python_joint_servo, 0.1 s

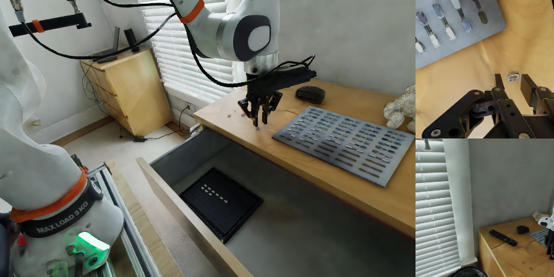R joints -24 22 20 -129 -14 149 -64, 539 -30 29, -1 1 -100, -94 35 1, 27. Camera 121 -403 407, 40 69 -60, 79 -60 -16
arm.servo_j([-0.420, 0.384, 0.350, -2.243, -0.244, 2.598, -1.118])
arm.gripper.move(0.027)

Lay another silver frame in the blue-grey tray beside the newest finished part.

arm.servo_j([-0.437, 0.371, 0.367, -2.269, -0.264, 2.616, -1.210])
